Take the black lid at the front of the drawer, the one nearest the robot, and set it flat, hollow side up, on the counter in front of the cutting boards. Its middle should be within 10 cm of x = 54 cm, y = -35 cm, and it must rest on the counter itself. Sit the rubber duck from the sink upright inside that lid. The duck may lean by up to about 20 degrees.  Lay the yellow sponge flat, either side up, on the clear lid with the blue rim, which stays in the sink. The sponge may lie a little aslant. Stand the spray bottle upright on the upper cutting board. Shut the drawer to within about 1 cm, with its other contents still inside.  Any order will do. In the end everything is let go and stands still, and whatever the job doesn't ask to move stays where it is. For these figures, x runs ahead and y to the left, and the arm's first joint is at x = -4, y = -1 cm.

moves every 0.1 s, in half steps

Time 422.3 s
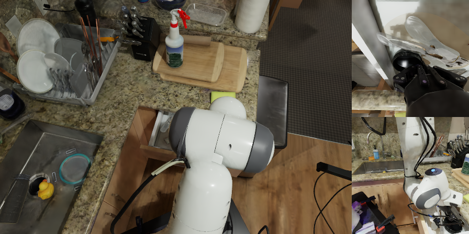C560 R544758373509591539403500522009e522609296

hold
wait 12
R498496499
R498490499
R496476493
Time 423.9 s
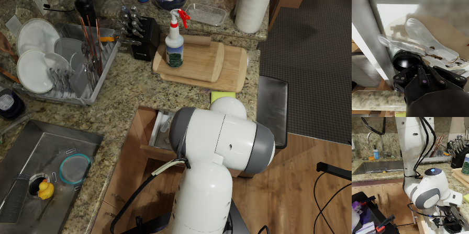C560 R544758372509592539403500522009e522609296

R495464489
R492448477
R493434471
R490424459
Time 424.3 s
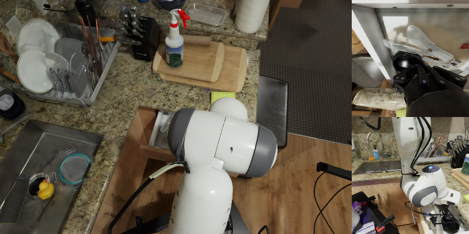C560 R543754368509592538403500523009e522605292

R488418449502498500491
R490402451496498501491
R492386457492498502491
R496374476490500502491
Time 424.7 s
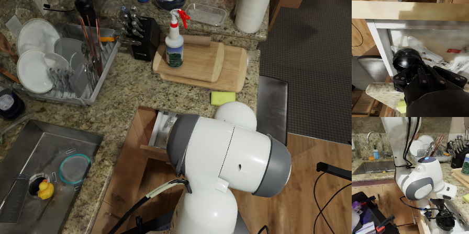C560 R540745360506594533402499521009e522596281

R505380488492502500491
R509378496491502498491
R508400500493500498491
R500388510490500500491
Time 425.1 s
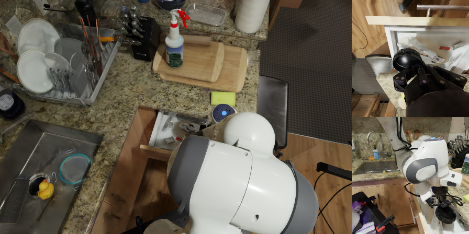C560 R540731357505597526402500522009e521587265

R493376520488498503491
R473376552494494501491
R456380583502488500491
R430410618514482499491
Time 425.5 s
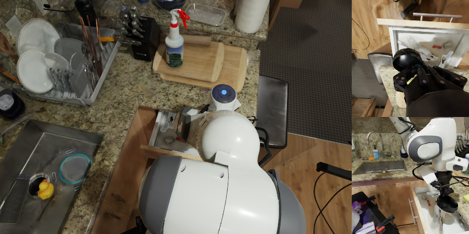C560 R536717360504598519402501517009e514583259

R409438643523478501491
R393464663527476502491
R386480677532474503491
R396498681532478505491
